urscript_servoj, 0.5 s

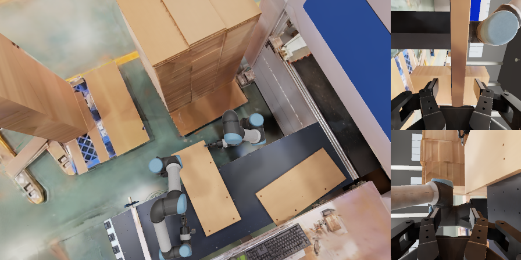R joints -323 -47 78 -39 -86 -91, 421 -401 138, -94 31 -13, 14 -1 -99, 45. L joints -169 -51 153 -102 87 90, 4 -7 7, -26 -97 -1, 0 0 100, 55. Camera 196 -194 1941, -18 8 -98, 42 91 0
servoj([-5.6296, -0.8154, 1.3579, -0.6777, -1.4997, -1.5878]) # right
rq_move(120) # right
servoj([-2.9545, -0.8849, 2.6667, -1.7788, 1.5151, 1.5702]) # left
rq_move(90) # left

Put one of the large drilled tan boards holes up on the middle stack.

servoj([-5.6379, -0.7705, 1.3412, -0.6320, -1.4903, -1.5776]) # right
servoj([-2.7809, -0.9093, 2.6160, -1.7036, 1.7410, 1.5709]) # left
rq_move(89) # left
